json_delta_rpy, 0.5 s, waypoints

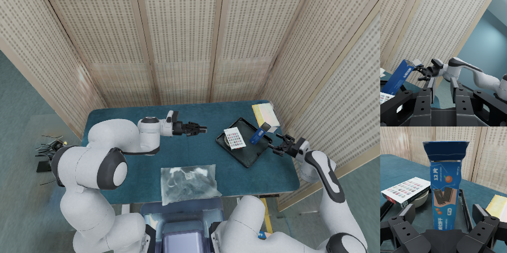R 487 -568 150, 71 65 -28, 68 -73 5, 85. L 460 -130 333, -11 -99 2, -84 10 53, 24. Camera -80 -40 1192, 55 -2 -84, -4 -100 0

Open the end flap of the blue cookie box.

{"right": {"position": {"x": 3.2, "y": -1.3, "z": -0.6}, "rotation": {"roll": 0.2, "pitch": -0.4, "yaw": -0.4}}, "left": {"position": {"x": 0.1, "y": 0.1, "z": 0.0}}}
